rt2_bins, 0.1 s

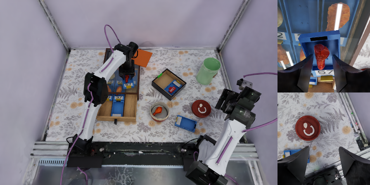R 175 -410 216, 63 -29 -72, -42 -91 0, 64. L 427 97 101, 21 5 -98, 4 -100 -4, 41. Camera -174 -3 966, 49 3 -87, 1 -100 -2

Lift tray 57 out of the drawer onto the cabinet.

0 128 128 128 128 128 128 67 128 128 126 128 128 128 137
